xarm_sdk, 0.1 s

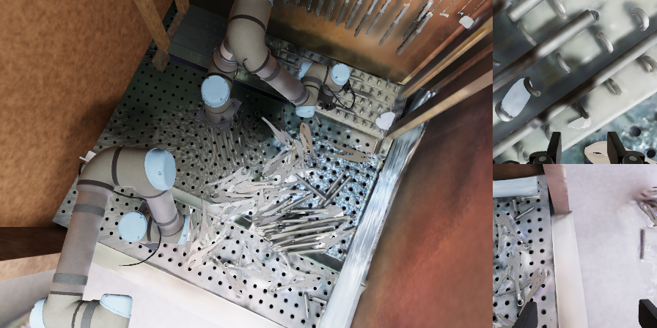R 375 -535 554, 48 0 -88, 0 -100 0, 87. L 415 573 136, 0 0 -100, 87 -49 0, 44. Camera 380 -106 1586, -9 17 -98, 88 48 0
right.set_servo_cartesian([375.4, -535.1, 554.5, 179.9, -28.8, 0.0])
right.set_gripper_position(848)
left.set_servo_cartesian([414.7, 572.9, 135.6, 179.8, 0.1, 60.9])
left.set_gripper_position(431)

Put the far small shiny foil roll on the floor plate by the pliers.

left.set_servo_cartesian([414.7, 573.3, 126.7, 180.2, 0.2, 66.9])
left.set_gripper_position(435)
